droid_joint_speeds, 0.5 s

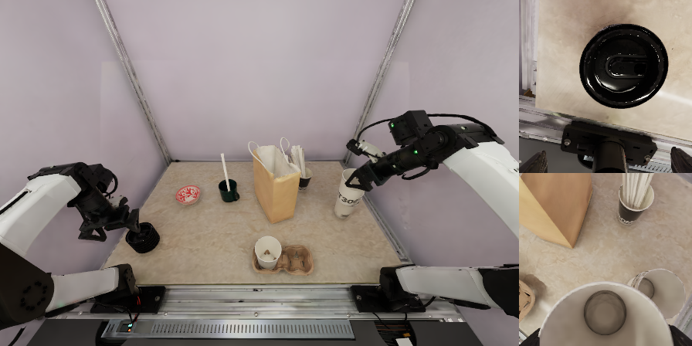R joints 8 68 84 -75 -16 -27, 256 -319 299, 46 33 -82, 62 -78 3, 87. L joints 18 63 58 -85 0 0, 144 445 159, -1 0 -100, 30 -95 -1, 94. Camera -155 -4 663, 77 0 -64, 0 -100 0

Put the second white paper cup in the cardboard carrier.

[0.27, -0.09, -0.25, -0.02, -0.21, -0.44, 0.10, 0.00, 0.00, 0.00, 0.00, 0.00, 0.00, 0.00]
